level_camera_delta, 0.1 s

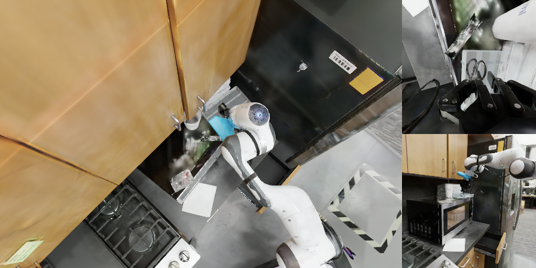R 92 1211 416, -25 93 27, -60 -37 70, 22. Camera 1589, 0 96 28, 100 0 0

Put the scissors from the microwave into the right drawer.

R491509506501496499499
